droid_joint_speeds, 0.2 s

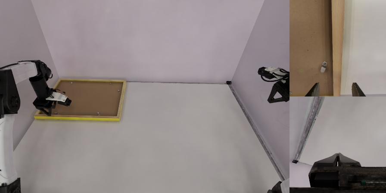R joints -21 95 100 -83 -15 -48, 327 -470 257, 28 17 -95, -50 87 1, 0. L joints 8 134 113 -70 0 99, 444 466 59, -2 0 -100, -100 1 2, 47. Camera -168 3 688, 76 0 -65, 1 -100 1

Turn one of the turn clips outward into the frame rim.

[0.00, 0.00, 0.00, 0.00, 0.00, 0.00, 1.00, 0.01, 0.10, 0.13, -0.02, 0.00, 0.01, 0.47]
